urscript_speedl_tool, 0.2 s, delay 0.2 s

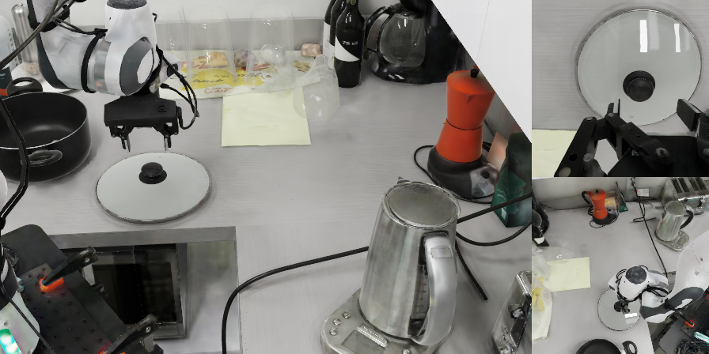R -241 796 1168, -1 99 14, -100 0 -7, 75. Camera 911, 0 60 80, 100 0 0

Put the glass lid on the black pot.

speedl(in_tool([-0.001, 0.001, 0.003, 0.02, -0.01, 0.01]), a=5)
rq_move(39)
